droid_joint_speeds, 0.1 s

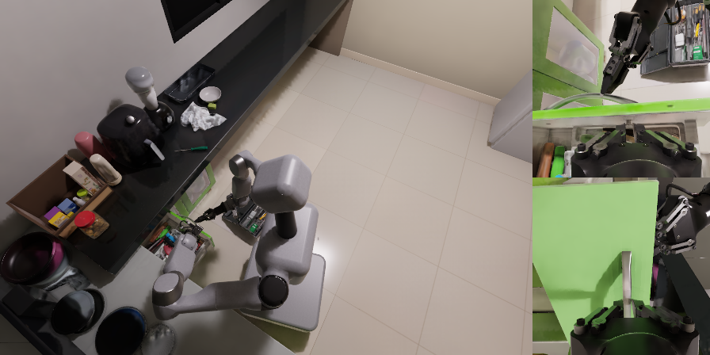R joints -171 -62 50 71 14 -3 81, 529 -124 -200, 73 68 -1, 0 0 100, 12. L joints 146 71 -77 -90 -50 14 10, 509 -60 -199, 24 -46 -85, -88 26 -39, 10. Camera -15 353 1253, 13 -51 -85, -97 -24 0

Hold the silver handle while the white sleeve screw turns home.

[0.00, 0.00, 0.00, 0.00, 0.00, 0.00, 0.00, 1.00, 0.17, -0.15, 0.11, -0.34, 0.40, 0.08, -0.91, 1.00]
